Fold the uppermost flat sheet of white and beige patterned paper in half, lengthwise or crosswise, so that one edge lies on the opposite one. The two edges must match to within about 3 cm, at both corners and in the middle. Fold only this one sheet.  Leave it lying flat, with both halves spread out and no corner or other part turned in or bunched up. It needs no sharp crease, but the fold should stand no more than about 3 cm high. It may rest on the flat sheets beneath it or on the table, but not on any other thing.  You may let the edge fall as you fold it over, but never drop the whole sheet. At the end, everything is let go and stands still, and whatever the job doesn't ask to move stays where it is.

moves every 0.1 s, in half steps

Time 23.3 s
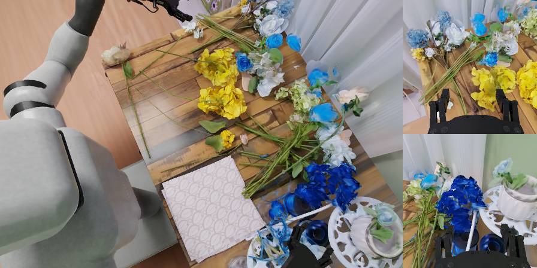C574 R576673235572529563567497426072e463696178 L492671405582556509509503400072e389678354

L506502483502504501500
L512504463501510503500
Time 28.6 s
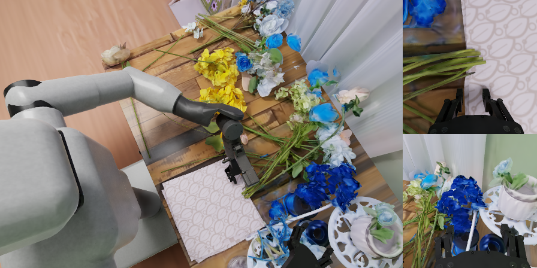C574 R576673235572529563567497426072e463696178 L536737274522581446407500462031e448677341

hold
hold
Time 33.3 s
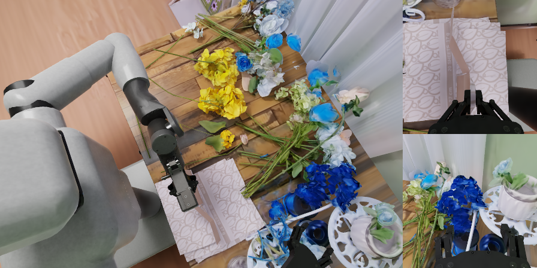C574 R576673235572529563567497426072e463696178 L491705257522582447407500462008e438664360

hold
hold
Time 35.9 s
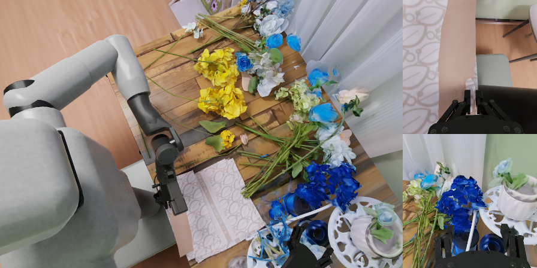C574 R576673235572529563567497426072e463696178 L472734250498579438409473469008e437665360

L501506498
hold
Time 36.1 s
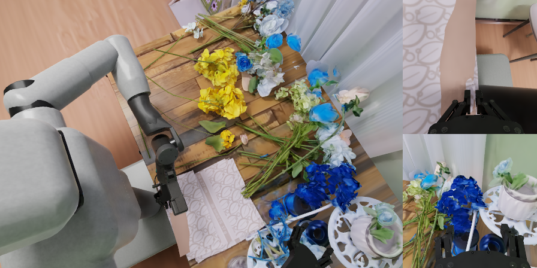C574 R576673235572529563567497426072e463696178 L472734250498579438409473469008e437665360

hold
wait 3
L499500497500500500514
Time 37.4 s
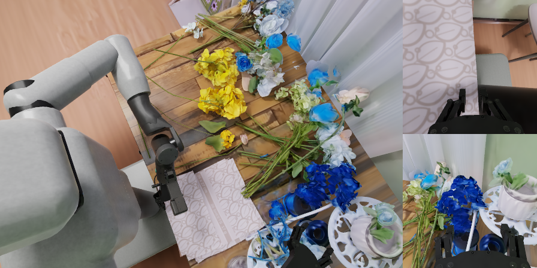C574 R576673235572529563567497426072e463696178 L471733250497579438409473469024e437664361

L499450533500500500515
L498434548500500500512
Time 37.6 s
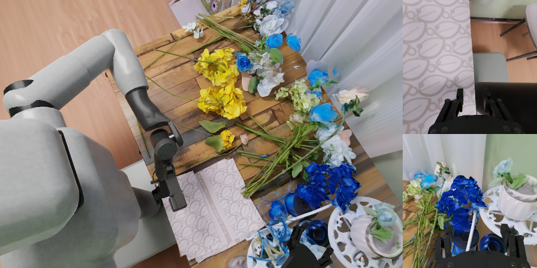C574 R576673235572529563567497426072e463696178 L470728254496579438409472470033e435661364

L505432561501498498519
L506438568501498498513
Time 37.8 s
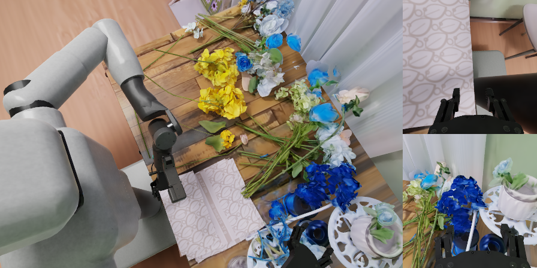C574 R576673235572529563567497426072e463696178 L470721260496579438409472469044e431656368

L507444573501500498520
L510448577501500498514
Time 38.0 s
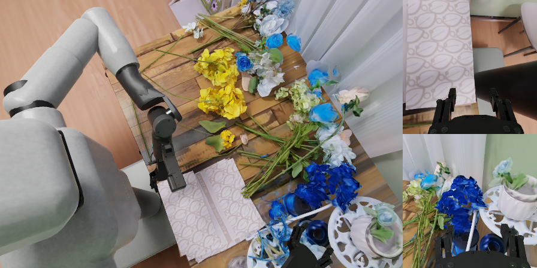C574 R576673235572529563567497426072e463696178 L470716267496579438409471470056e426650371

L513464563501498498520
L510478546499498497513
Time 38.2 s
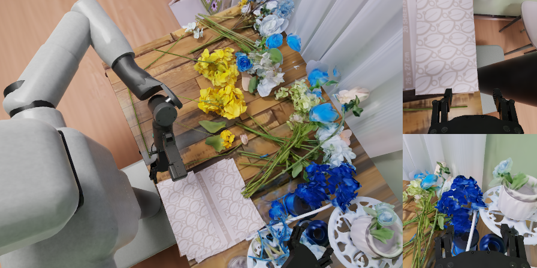C574 R576673235572529563567497426072e463696178 L471713273497579438409472469067e423646374

L504488522499500497508
L502496510
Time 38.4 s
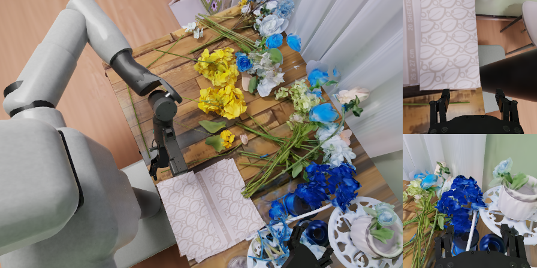C574 R576673235572529563567497426072e463696178 L472712275497579438409473469071e421644374

hold
hold
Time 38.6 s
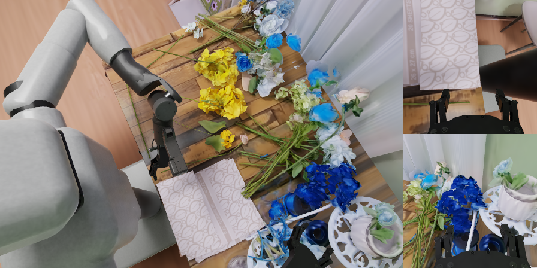C574 R576673235572529563567497426072e463696178 L472712275497579438409473469072e421644374

hold
hold
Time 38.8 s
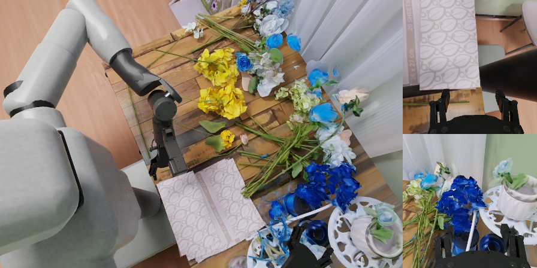C574 R576673235572529563567497426072e463696178 L472712275497579438409473469072e421644374

hold
hold
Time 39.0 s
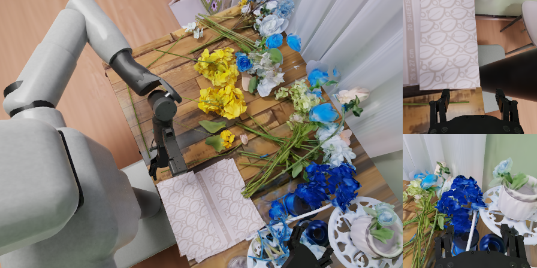C574 R576673235572529563567497426072e463696178 L472712275497579438409473469072e421644374

hold
hold
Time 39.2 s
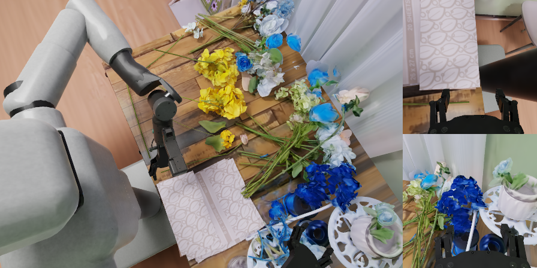C574 R576673235572529563567497426072e463696178 L472712275497579438409473469072e421644374

hold
hold
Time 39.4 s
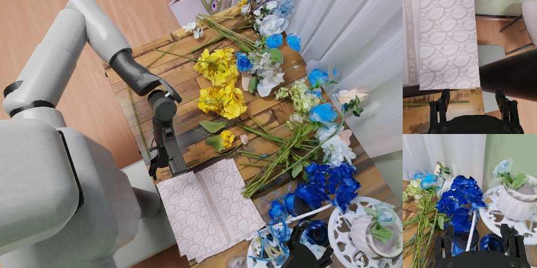C574 R576673235572529563567497426072e463696178 L472712275497579438409473469072e421644374

hold
hold
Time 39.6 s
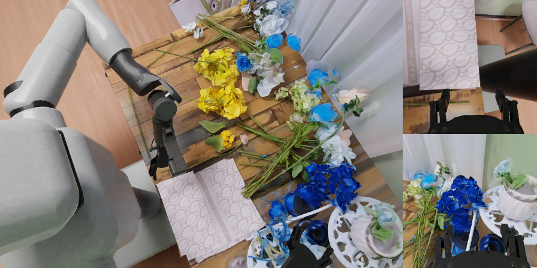C574 R576673235572529563567497426072e463696178 L472712275497579438409473469072e421644374

done
